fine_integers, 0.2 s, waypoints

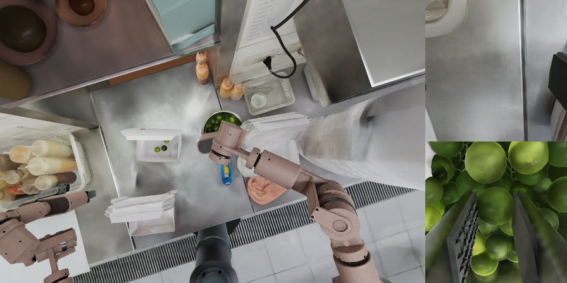R 560 -138 103, 27 -10 -96, 1 100 -10, 21. L 422 419 179, -1 1 -100, -1 -100 -1, 82. Camera 493 -89 997, 4 -1 -100, -19 -98 0
56047,-13780,10341,-93,28629,-1440,2102,42156,41890,17889,-31290,84,143,8156

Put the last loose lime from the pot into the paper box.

56011,-13630,10568,-79,28688,-1317,990,42154,41891,17886,-31294,85,159,8154
